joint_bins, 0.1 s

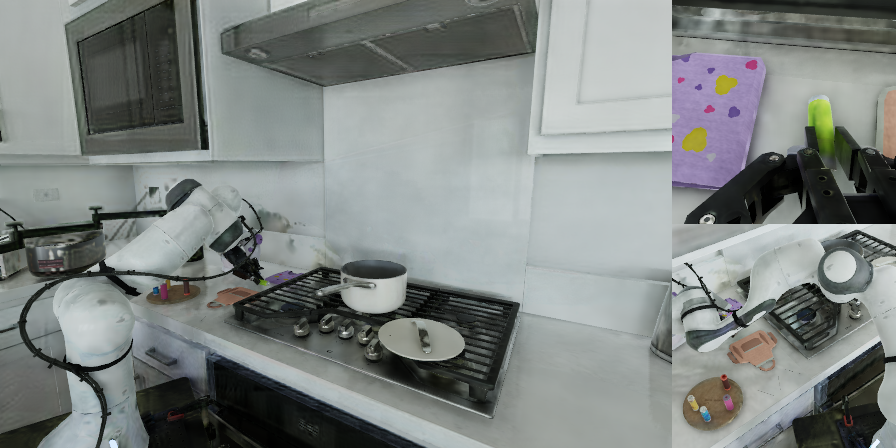R joints 12 55 64 -88 -84 74 -37, 419 -500 32, -58 -47 -67, -56 82 -9, 17. Camera -811 -56 465, 82 -54 -17, -55 -84 -1

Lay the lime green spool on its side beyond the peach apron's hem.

130 129 126 130 128 127 126 1
